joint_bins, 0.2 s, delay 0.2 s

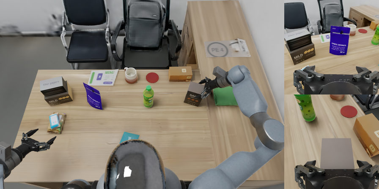R joints 22 33 -61 58 38 -12 -68, 600 -342 120, 19 51 -84, 94 -35 0, 103. L joints 131 -52 -110 -122 -52 34 52, 295 450 249, 75 -32 -58, -38 -92 2, 103. Camera -41 -21 1197, 50 1 -87, 0 -100 -1

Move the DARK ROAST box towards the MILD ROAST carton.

127 127 128 130 129 126 130 152 128 128 128 128 128 128 128 255
